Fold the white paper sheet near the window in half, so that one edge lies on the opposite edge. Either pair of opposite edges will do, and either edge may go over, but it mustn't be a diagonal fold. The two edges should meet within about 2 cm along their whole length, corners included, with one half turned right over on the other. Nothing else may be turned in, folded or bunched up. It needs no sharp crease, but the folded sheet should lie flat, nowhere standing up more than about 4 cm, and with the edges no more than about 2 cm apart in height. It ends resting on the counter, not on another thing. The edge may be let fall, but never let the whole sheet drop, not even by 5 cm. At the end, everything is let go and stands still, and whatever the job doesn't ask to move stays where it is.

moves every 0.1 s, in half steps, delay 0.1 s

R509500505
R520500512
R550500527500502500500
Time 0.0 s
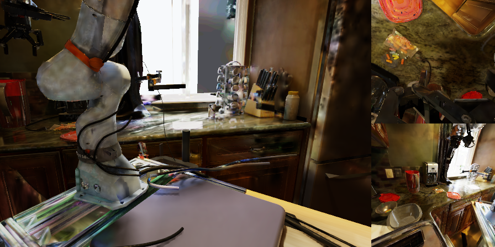C514 R336490458483598510442498419083e448430386

R579500542500504500500
R621498562500512500500
R652496573500518500500
R673496580498530501500
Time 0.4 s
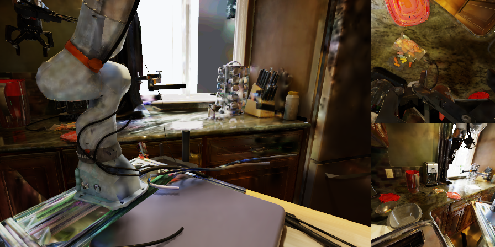C514 R348490467484598510437497422083e451431384

R681496581498538501500
R683498580497548500500
R680500579497554500500
R679502580494564499500
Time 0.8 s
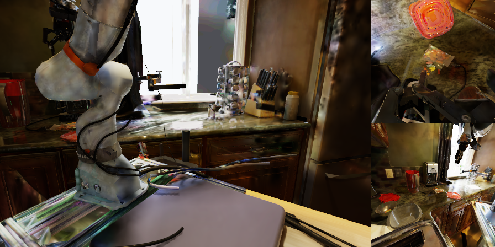C514 R374489481485598511421495439083e455434378

R676502580492572499500
R674502581492580499500
R674498584492586499500
R672494588489590499500
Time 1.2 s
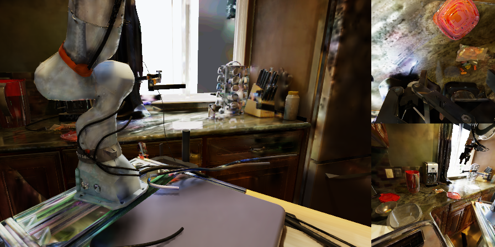C514 R401490494488598513404491473083e453434375

R671494594488594497500
R671494597485596497495
R671494599485598497495
R672494601483598495487
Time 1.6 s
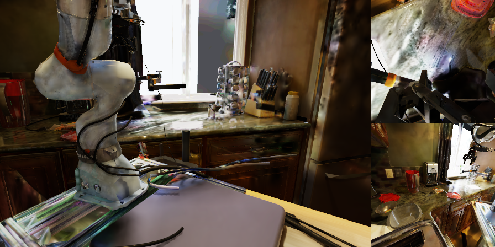C514 R426490506492599513403489521077e446431380

R673494603483596495491
R672494601483594498482
R669494604484592500490
R667498605484590500480
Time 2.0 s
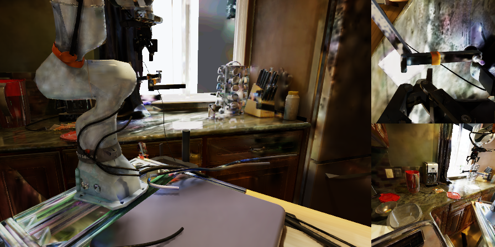C514 R452490520497599510424491564058e440428395

R666502606484588500489
R662526604484586500481
R657548605484586500490
R633594591484576500491
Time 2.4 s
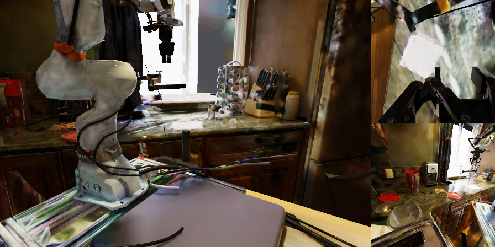C514 R477493533499600506459494591038e435429416

R611628578487566500500
R577660559489546499500
R556674548493530498500
R536678533499518498500
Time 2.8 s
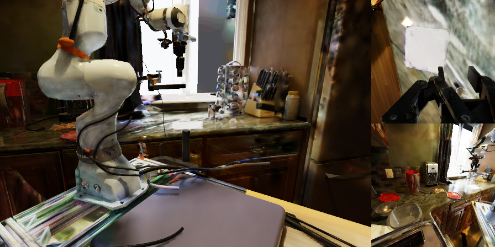C514 R490516541500600500484500599038e432436436

R522678521500510500500
R513664510501506502500
R507650505
R504622505
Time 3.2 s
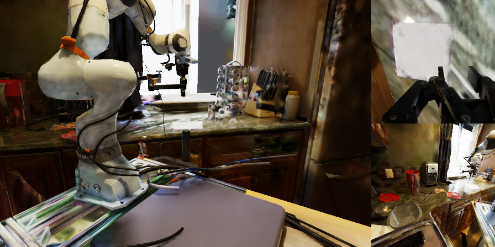C514 R493543543501600498489503599038e431442447

R501598504505500503500
R501566504505498503500
R499544506505498503500
R499520506505498503500
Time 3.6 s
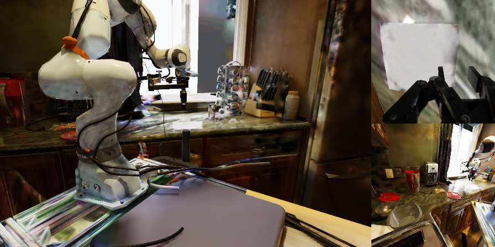C514 R493556543502600497489503599038e431446452

R499508506505498503500
R499500506507498505500
R499500506507500505500
R500500503505500503500
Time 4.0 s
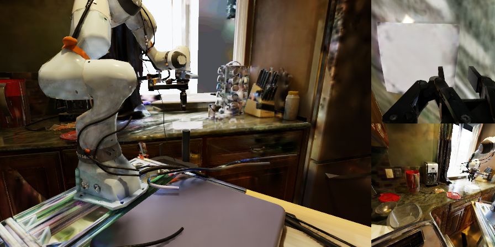C514 R493557544502600498489502599038e431447453

R500500503504498505500
hold
hold
R498496501
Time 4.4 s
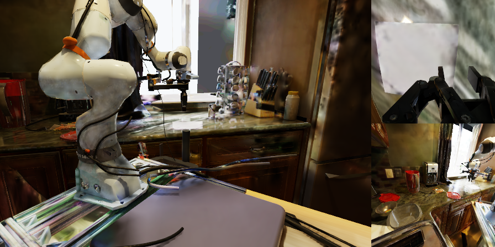C514 R494558544500600499488501599038e432447453

R496494501
R496494501
R496494501
R499496498
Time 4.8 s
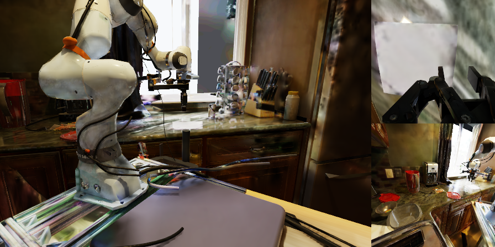C514 R493558544500600500488500599038e432447453

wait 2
R499502496
R499502496
R507506499
R514512502
R533526507
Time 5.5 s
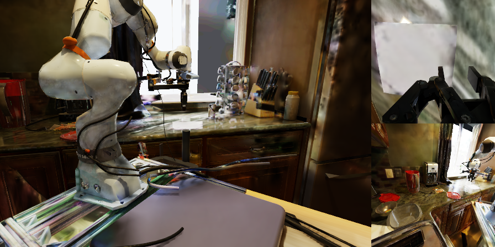C514 R494557544500600500488500599038e433447453

R550542514
R559556520
R562566527
R552568530
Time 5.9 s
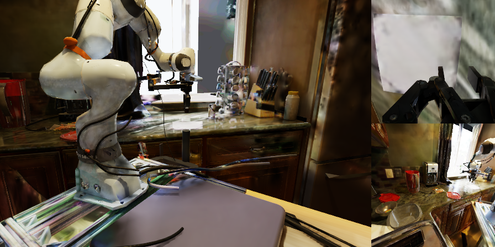C514 R499562543498600500489500599038e435449455

R538568531
R525560529
R516552526
R513538523
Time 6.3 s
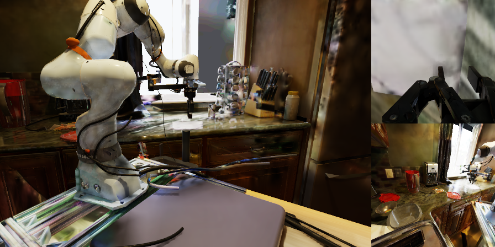C514 R503570544498600499489501599038e437454459

R512528521
R513518520
R515514519
R514512517
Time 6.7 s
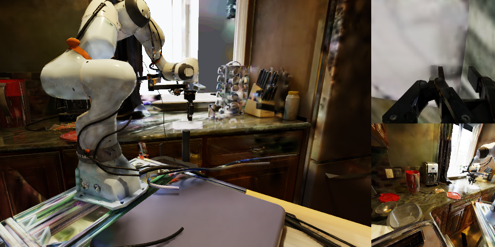C514 R503572545498600499489501599038e437455461

R514512517
R511512517
R511512517
R510512515
R509510511
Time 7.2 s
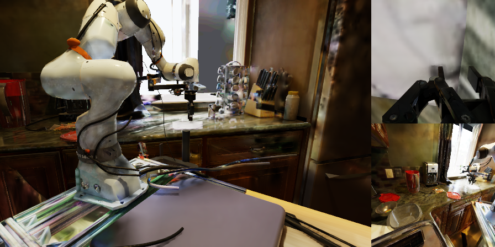C514 R503573546499600500488500599038e437456462

R505506506
R502500503
hold
R499494498
